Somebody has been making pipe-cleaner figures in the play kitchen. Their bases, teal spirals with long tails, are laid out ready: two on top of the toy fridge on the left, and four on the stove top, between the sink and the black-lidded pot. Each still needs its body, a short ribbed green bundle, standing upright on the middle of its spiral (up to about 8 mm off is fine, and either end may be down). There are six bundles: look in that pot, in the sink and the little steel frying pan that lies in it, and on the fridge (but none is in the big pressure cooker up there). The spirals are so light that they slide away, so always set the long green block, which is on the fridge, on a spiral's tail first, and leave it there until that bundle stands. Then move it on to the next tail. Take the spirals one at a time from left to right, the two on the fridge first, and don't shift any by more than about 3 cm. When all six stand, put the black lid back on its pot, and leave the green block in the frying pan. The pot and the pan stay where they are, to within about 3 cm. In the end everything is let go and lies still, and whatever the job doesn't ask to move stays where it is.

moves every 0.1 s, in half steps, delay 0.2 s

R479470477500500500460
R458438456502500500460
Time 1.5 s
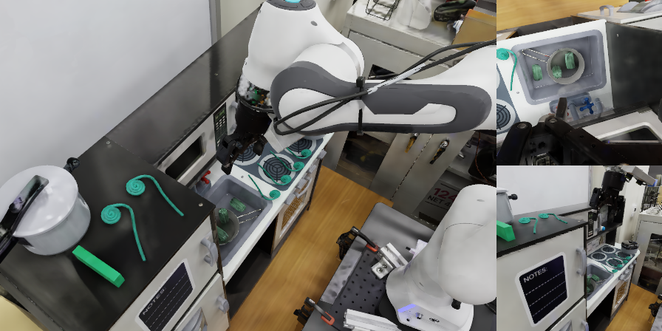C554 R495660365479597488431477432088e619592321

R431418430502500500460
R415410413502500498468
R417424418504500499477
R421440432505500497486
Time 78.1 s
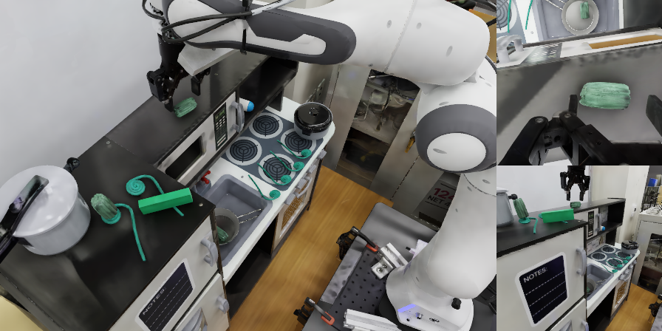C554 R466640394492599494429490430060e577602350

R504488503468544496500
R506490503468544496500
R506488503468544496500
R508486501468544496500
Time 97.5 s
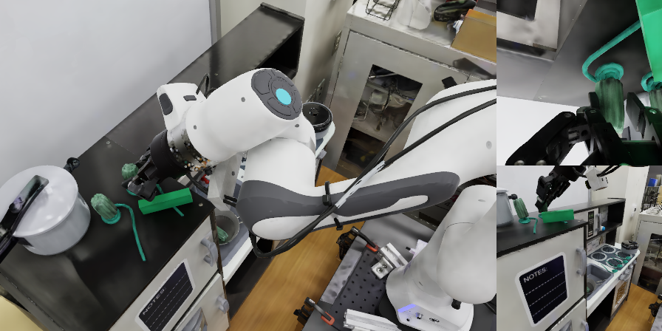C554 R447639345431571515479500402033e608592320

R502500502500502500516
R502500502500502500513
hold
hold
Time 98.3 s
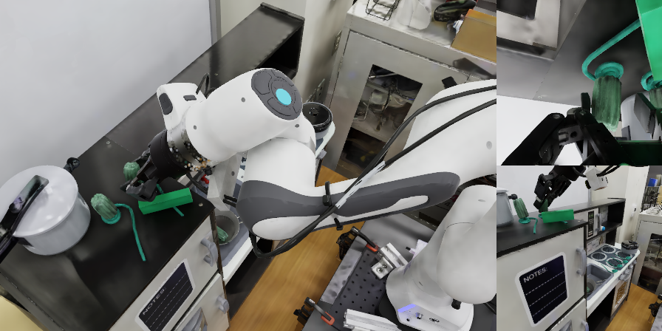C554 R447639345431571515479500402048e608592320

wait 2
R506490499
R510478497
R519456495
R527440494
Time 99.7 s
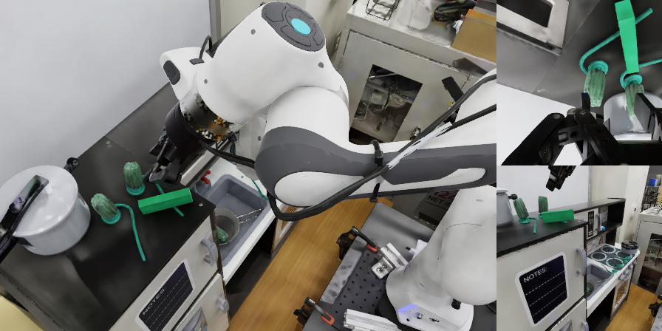C554 R461628341445583506496505400048e615592318

R514518474495468479500
R512518475495468479500
R505512478494474485500
R499512482492476487500
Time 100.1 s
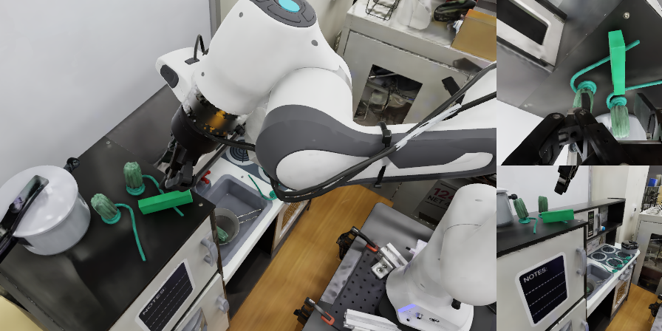C554 R465630339453588501507505400048e614592320

R497514481492474485500
R497516481492474483500
R494518483492472483500
R492512483493478489500
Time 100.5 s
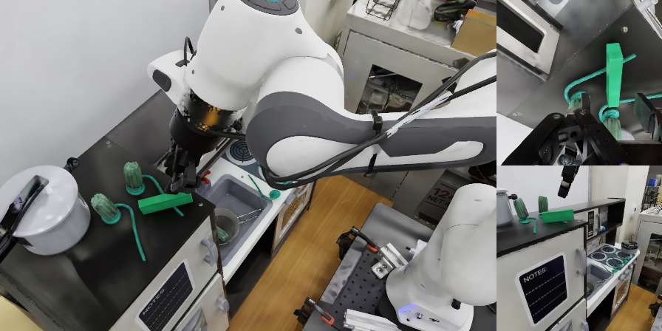C554 R467633338460592498515504401048e611592321

R492506483493482493500
R494502483492486497500
R496498483494488497500
R498498484494490499500
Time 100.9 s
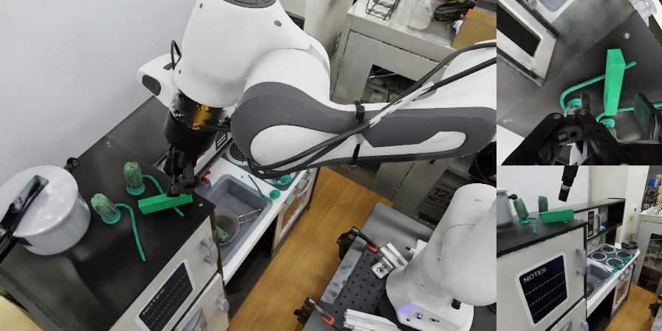C554 R466635338465593495520503402048e608592323

R498498484494490499500
R498500488494492499500
R497500492496494499500
R497500495
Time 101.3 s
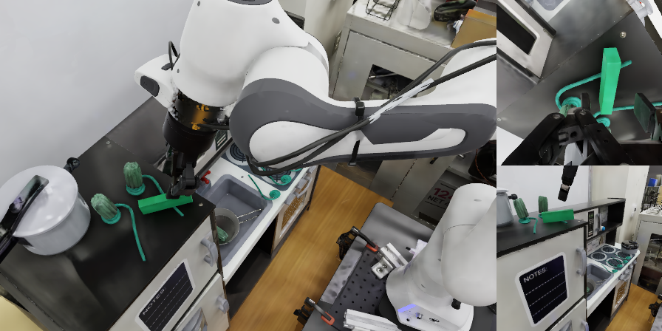C554 R466634337465593493523501403048e607592324

hold
hold
hold
hold
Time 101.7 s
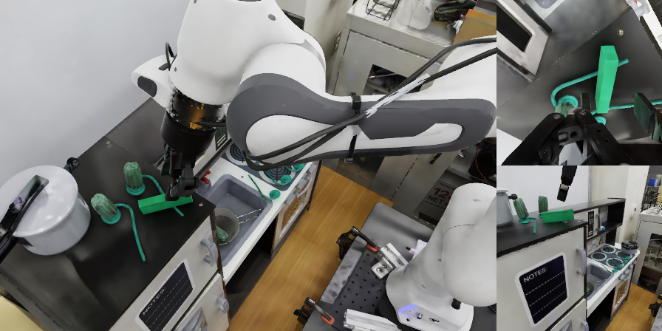C554 R465634336465593491525500403048e606592324

hold
R500512500
R500524500
R500536500
R500542500
R498540500
R498530500
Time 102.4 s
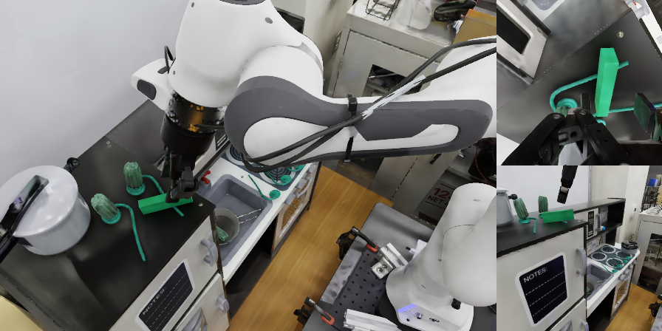C554 R466637336467594491525499403048e606592324

R498526500
R498524502
R498524502
R498526502
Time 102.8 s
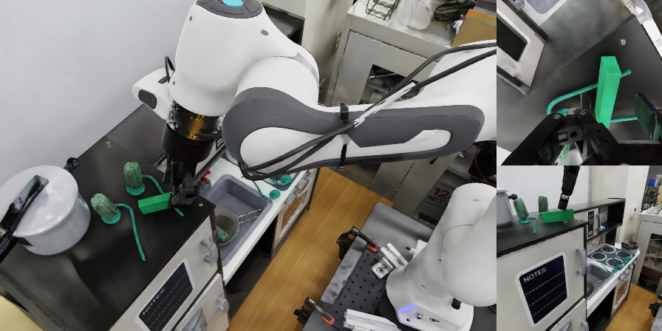C554 R465640336467594490525499403048e606592324

R498526502
R500520500
R500514500
R500510500
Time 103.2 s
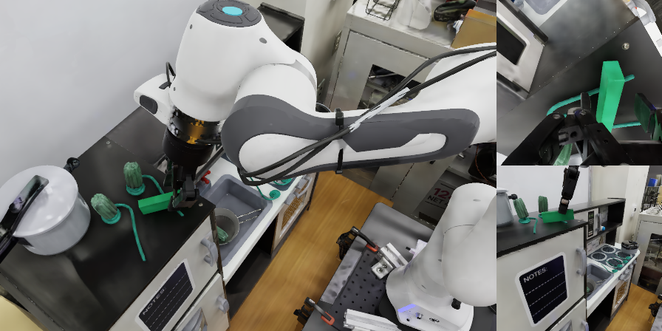C554 R465643336468594490525499403048e606592324

R500506500
R500506502
R500506502
R502506500
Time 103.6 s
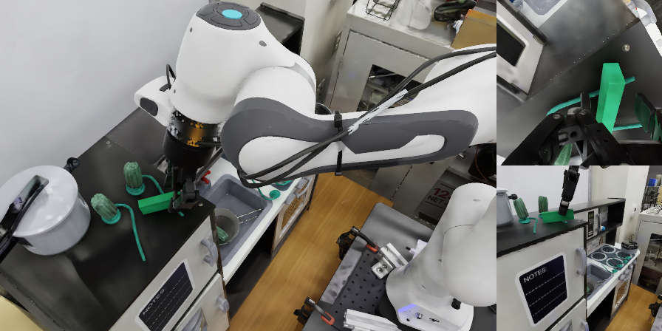C554 R465643336467594490525499403048e606592324

R506504499
R506500499
R506498499
hold
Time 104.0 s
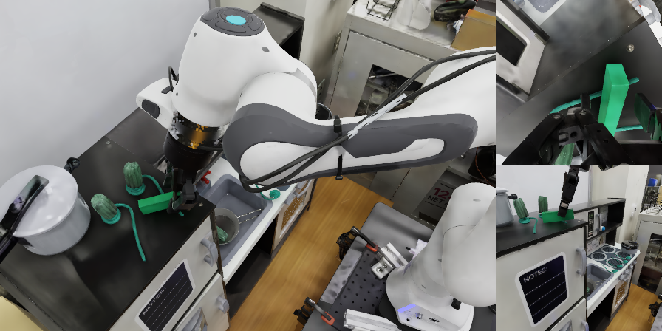C554 R465644336465593491525500403048e607592324

hold
hold
R496502501
R496502501
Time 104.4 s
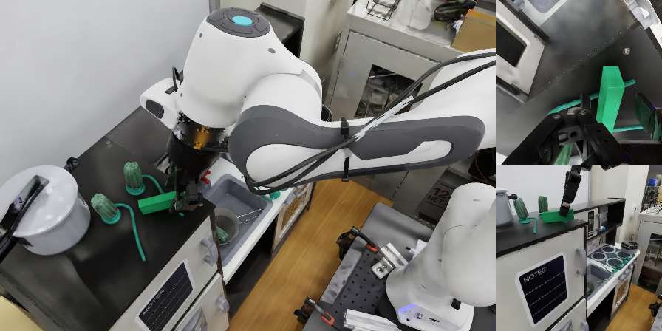C554 R466644336465593491525500403048e608592324

R496502501
R496500501
R496500501
R496500501
R496500501
R496500501
R496500501
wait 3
R498496500
R498496500500500500460
R498498500500500500460
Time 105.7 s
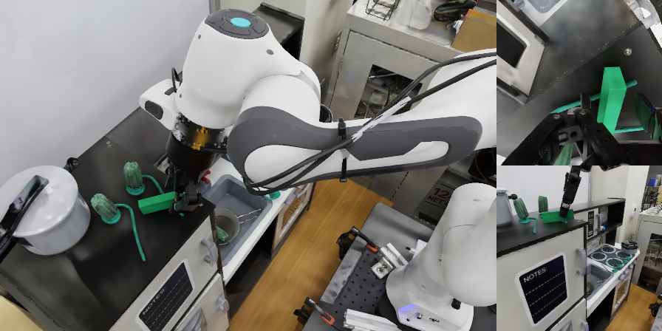C554 R465644336465593491525500403048e607592324

R500500500500500498460
R500500500500500498464
R502500500500500498473
R502500500500500498483
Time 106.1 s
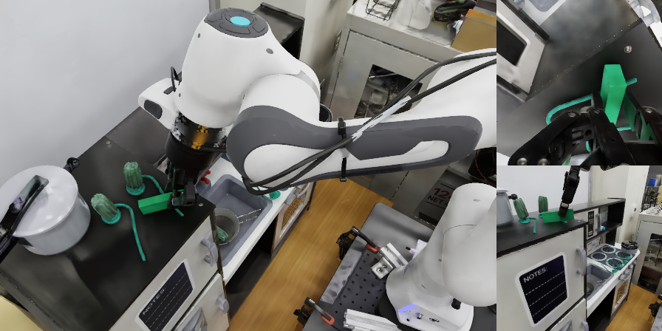C554 R465644336465593491525500403018e607592324

R504500501500500498485
R504500501500500498486
R506500501500500498485
R506500501
R504500501
hold
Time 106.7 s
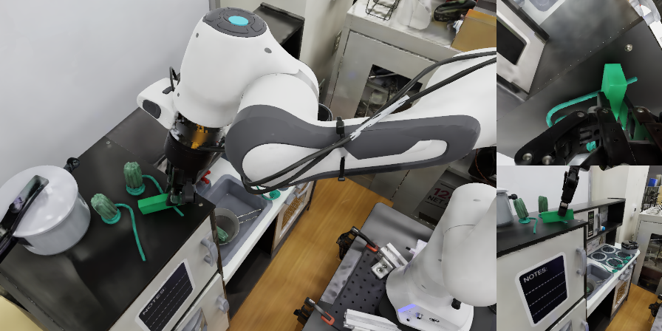C554 R465644336465593491525500403015e607592324

hold
R502482502
R502464502
R521458521500504500490
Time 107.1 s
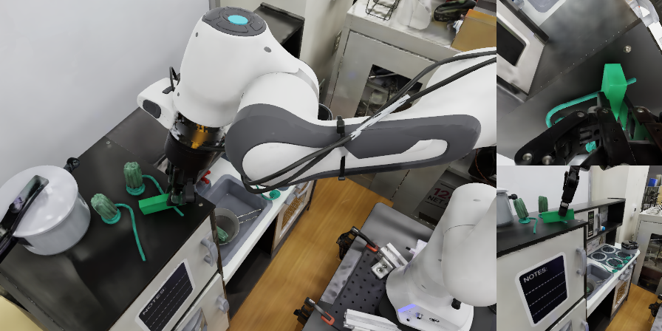C554 R465644336466594491525500403015e607592324

R541458540500510500490
R550468547500512500490
R565486556500514502490
R573502557502514502490
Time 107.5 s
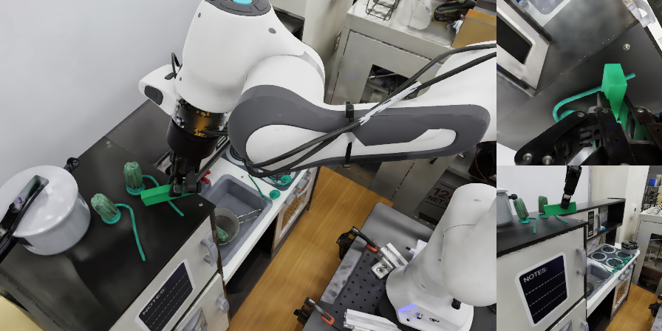C554 R468638340466594492523499403015e609592323

R583518558500514502490
R571522542500510502490
R573526543500508502490
R574528545499508504490
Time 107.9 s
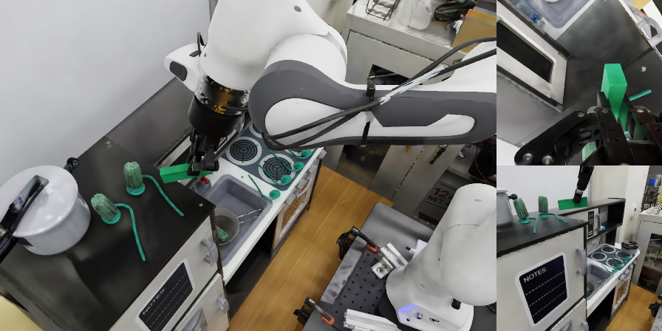C554 R477638349466594494516500401015e614592322

R579532554499508504490
R565526542499506504490
R561532543501508506490
R558540545501508506490
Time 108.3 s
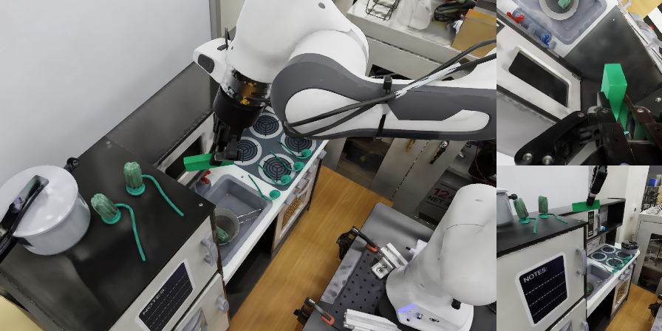C554 R486641357467594496512500401015e620592320

R561550553501508506490
R548542545501506508490
R544548547501508508490
R540556548501508508490
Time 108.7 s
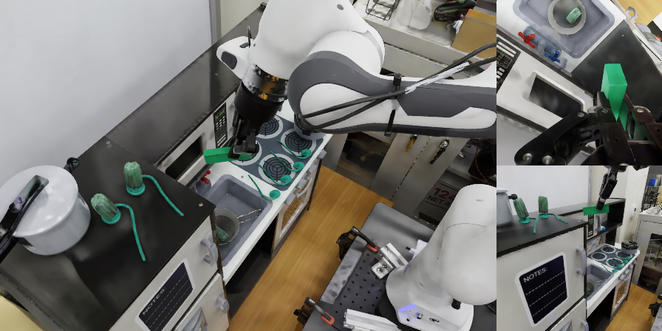C554 R494646364468595497507499400015e625593318

R541566552503508508490
R533554541503506508490
R530560543503506507490
R526564542503506507490
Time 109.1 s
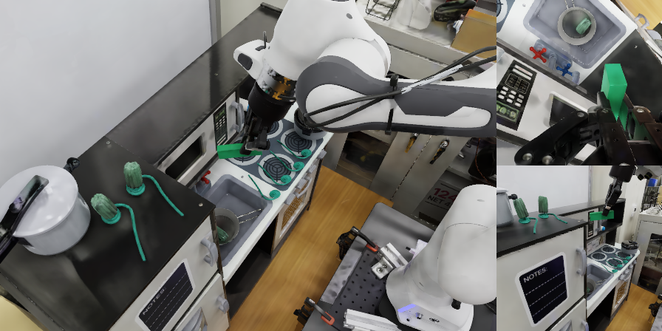C554 R499654372467595498503499400015e627594317

R527574550503508507490
R523560540503506507490
R518566541503506507490
R512572542503506507490
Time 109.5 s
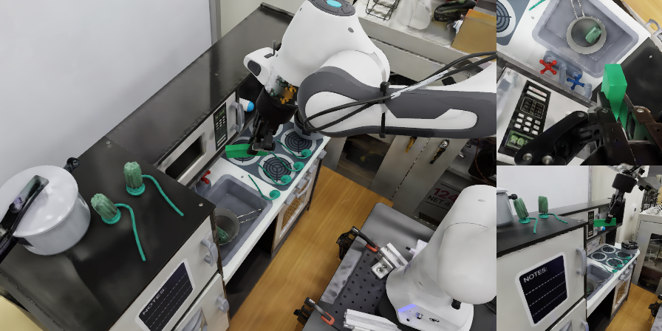C554 R502663378467594499500499400015e627594318

R511582548501506506490
R509570540501504506490
R505574539501504506490
R501576538501506506490
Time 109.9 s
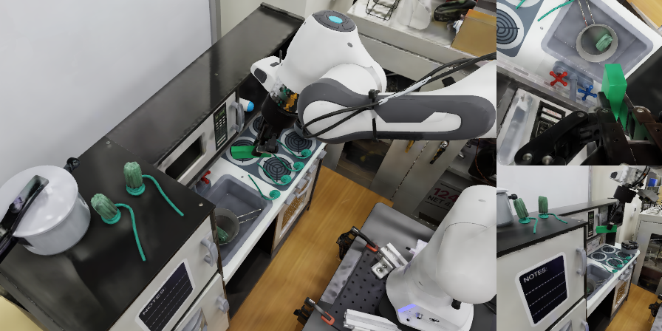C554 R504673384467594501497500400015e626593319

R500586542501506506490
R499570532501504506490
R499574534501504506490
R497576536501506506490
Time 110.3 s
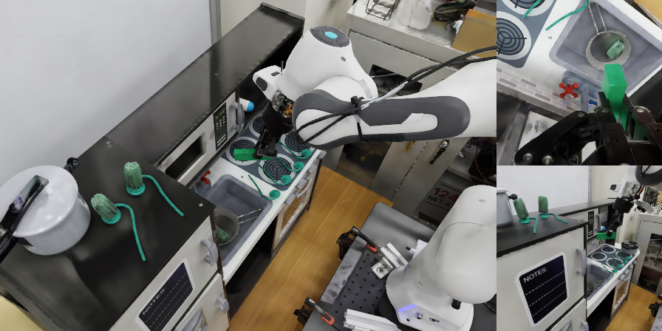C554 R505683390467594502494500400015e621592322

R498586542501506506490
R499570534501504504490
R499574534501504504490
R497576536501504504490
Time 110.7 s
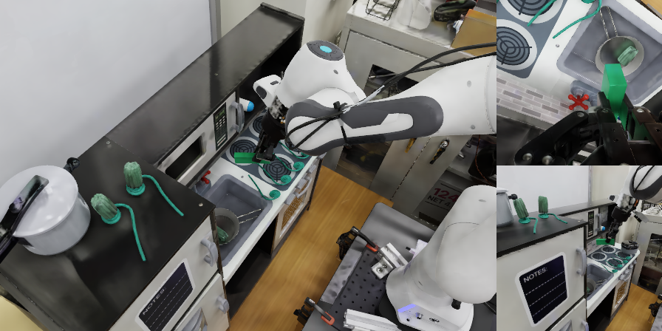C554 R505694395467594502491499400015e616592327

R498586540503506505490
R499572532503504505490
R499576532503504505490
R497578532503504505490
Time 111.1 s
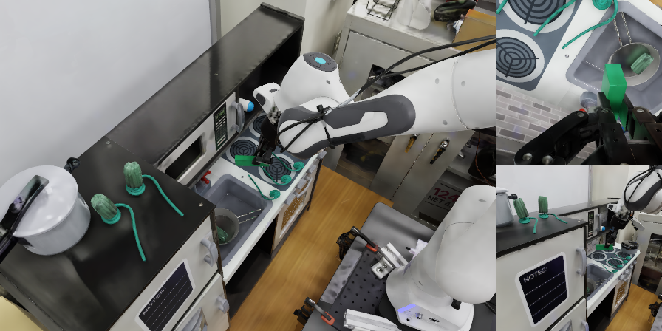C554 R505705401467594503489499401015e609592332

R497580536503504505490
R498570530
R498564526
R495554523504502503490
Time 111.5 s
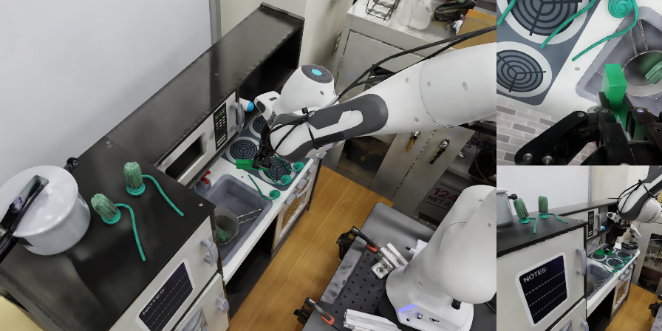C554 R505716405466594503487498401015e601593337

R493546521504502503490
R493538519506502503490
R494532517506502503490
R494526515506502503490
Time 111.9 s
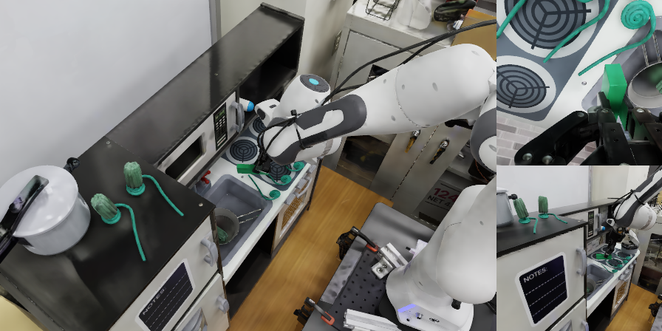C554 R505723407466594502487498401015e595594341

R496522514506502503490
R496520514506502503490
R498520514506502503490
R498520514506502501490
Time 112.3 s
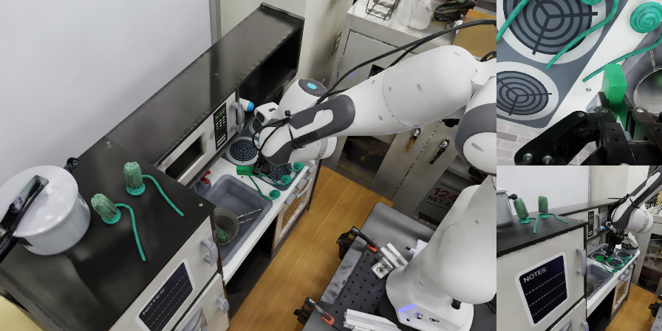C554 R505727408466594502486497401015e592595343

R496516512506502501490
R497510510506502501490
R497506508506502503490
R497502506506502503490
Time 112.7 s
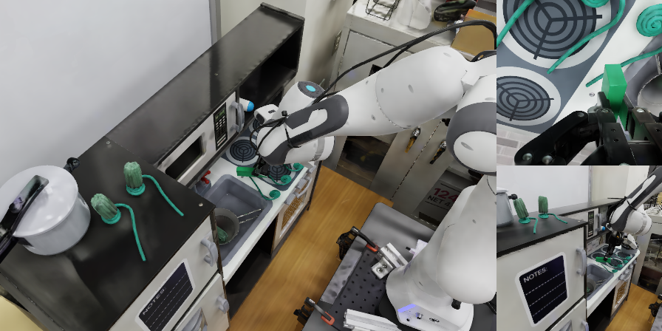C554 R505729409466594502486497401015e590596344

R499500506506502503490
R499500504508500501490
hold
R504502501
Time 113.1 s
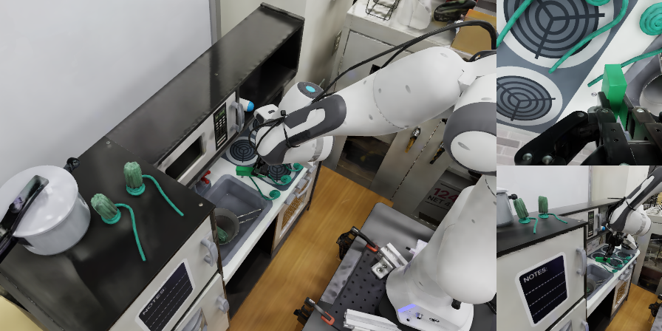C554 R504729410465594504485498401015e589596344

R508504499
R510502499
R508500499
R504498499
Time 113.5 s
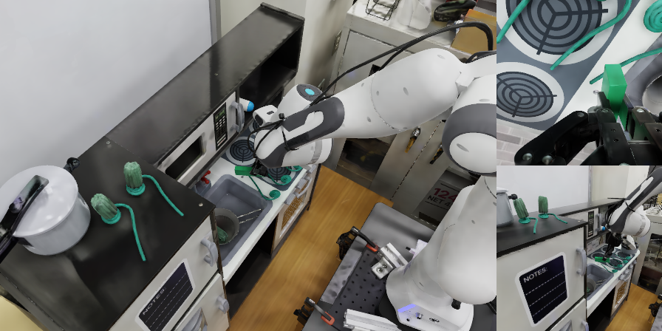C554 R504730410465594506485500401015e588596344

R501496496
R501496496
R500496498
R500496498
R500496498
R500496498
R500496498
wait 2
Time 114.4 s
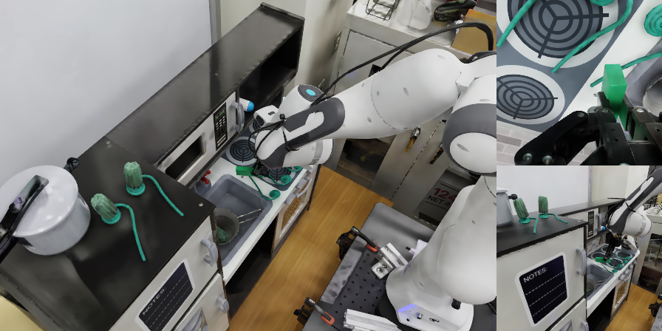C554 R504730410465594506485501401015e589596344

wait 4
R500506500
R500512498
R500516498
R498520500
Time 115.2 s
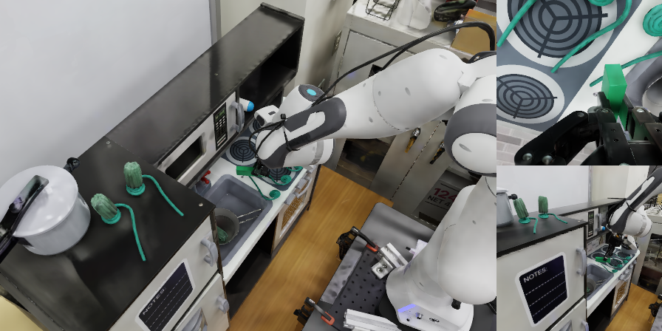C554 R505730410465594506485501401015e589596343

R496524501
R493524503
R493528505
R493532505
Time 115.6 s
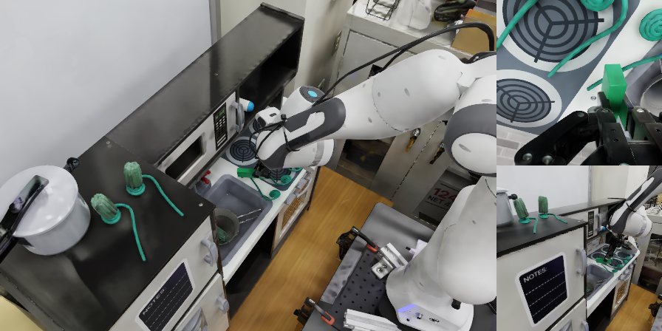C554 R505731409465594505485500401015e588596344

R495530507
R495528509
R494524511
R492518511
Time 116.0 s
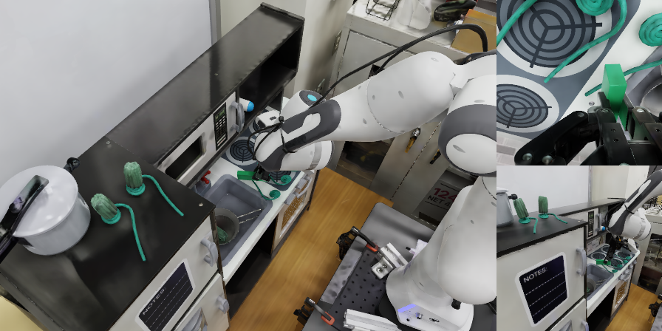C554 R505734408465594505485500401015e587597344

R492514511
R490512511
R490510513
R490510513
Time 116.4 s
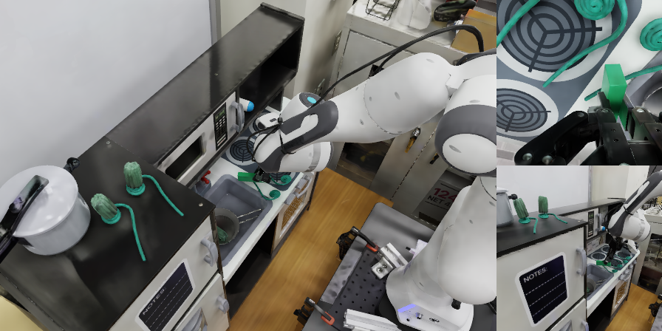C554 R506735408465594505485500401015e586597345

R492510513
R492508511
R495506507
R495502503
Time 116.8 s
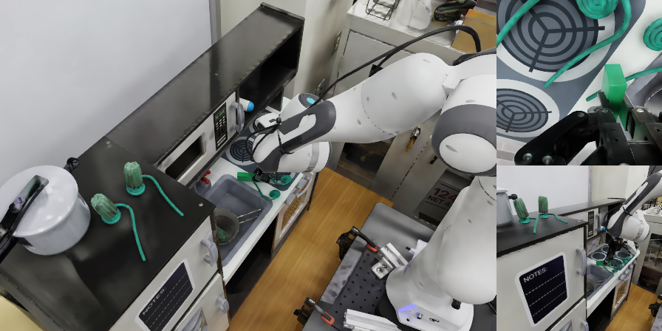C554 R505736409465594506485500401015e585598345

hold
hold
hold
hold
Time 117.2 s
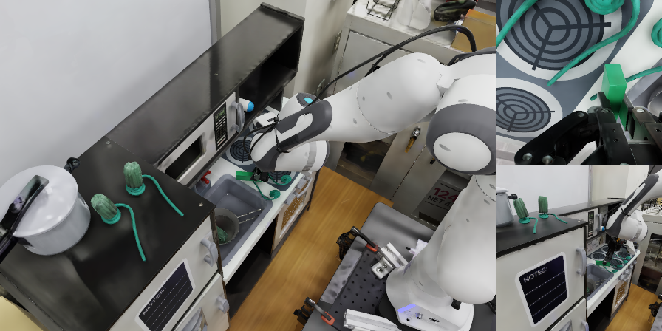C554 R504736410465594506485501401015e584598346

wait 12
R502498498498502500517
R502498498498502500517
R502498498498502500517
R502498498498502502509
hold
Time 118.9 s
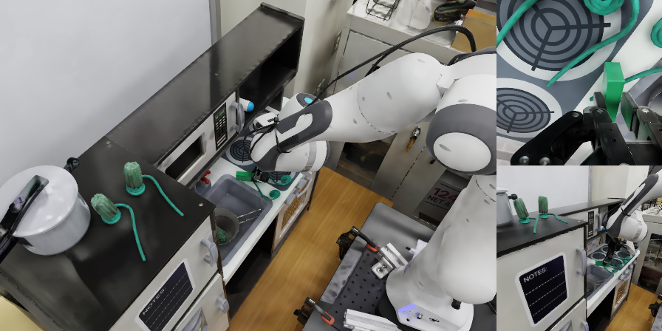C554 R504736410465594506485501401031e584598346

hold
hold
hold
hold
